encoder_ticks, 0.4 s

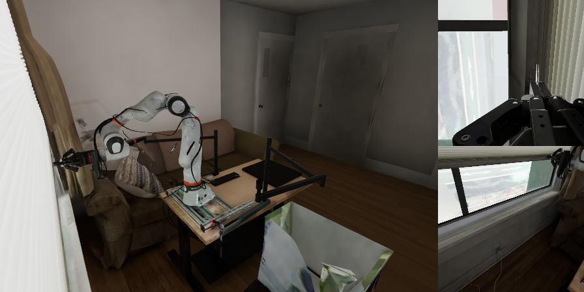R joints -46 -2 26 -131 152 136 -68, 668 -174 710, 100 0 1, -1 0 100, 5. Camera 614 1090 1161, -57 -75 -35, -79 61 0
1528,2027,2347,558,3772,3598,1272,5

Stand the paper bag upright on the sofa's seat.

1530,2031,2346,559,3775,3604,1270,62
